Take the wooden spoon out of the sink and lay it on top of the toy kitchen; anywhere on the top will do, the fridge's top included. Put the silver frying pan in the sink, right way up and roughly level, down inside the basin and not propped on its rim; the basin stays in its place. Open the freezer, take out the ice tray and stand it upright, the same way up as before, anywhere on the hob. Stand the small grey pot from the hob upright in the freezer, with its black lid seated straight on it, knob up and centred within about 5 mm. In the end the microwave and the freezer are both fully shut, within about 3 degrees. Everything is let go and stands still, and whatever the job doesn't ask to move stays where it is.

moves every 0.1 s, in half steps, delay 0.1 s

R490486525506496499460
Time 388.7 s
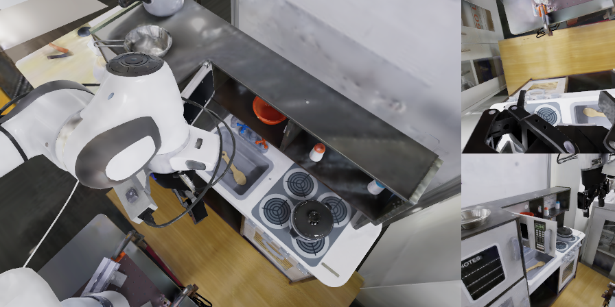C563 R473655296507597476443523579090e388580223

R482474551508492498460
R482472551508492498460
R475464565513492499460
R473460576514492500460
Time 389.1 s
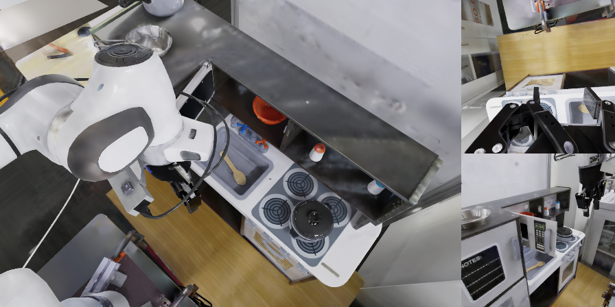C563 R471653301510597479440523577050e388580223

R469456585517492500460
R467454594517490500461
R467456598519490501476
R468458597519490501490
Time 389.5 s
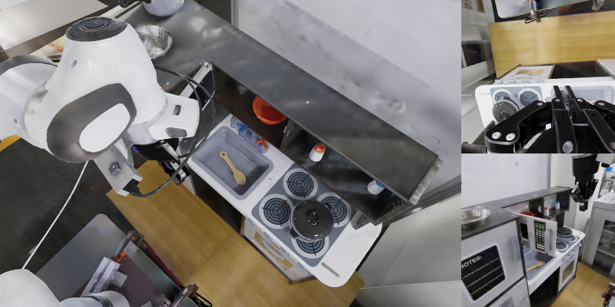C563 R468648311513598486436519574006e388580223

R469460600518490502500
R469462600518490502500
R469462600518490502500
R467466601518490502500
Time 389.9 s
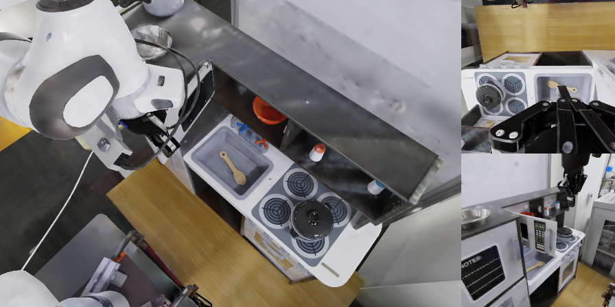C563 R462642325515599496430513570000e391579225

R466470603518490502500
R466472603517490504500
R465480605518490505500
R467488601517490504500
